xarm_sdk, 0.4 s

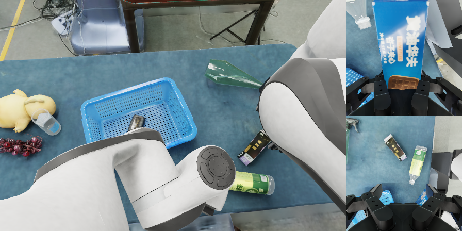R 331 -243 318, 1 1 -100, -100 0 -1, 85. L 259 -33 102, 10 18 -98, -86 51 1, 48. Camera 144 -11 766, 46 -5 -88, -10 -99 1
right.set_servo_cartesian([331.0, -242.9, 317.7, -179.4, 0.6, -89.7])
right.set_gripper_position(849)
left.set_servo_cartesian([258.9, -32.6, 101.8, 179.6, 11.6, -120.5])
left.set_gripper_position(481)

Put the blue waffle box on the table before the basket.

left.set_servo_cartesian([264.5, -41.6, 53.9, 179.8, 12.9, -116.4])
left.set_gripper_position(83)
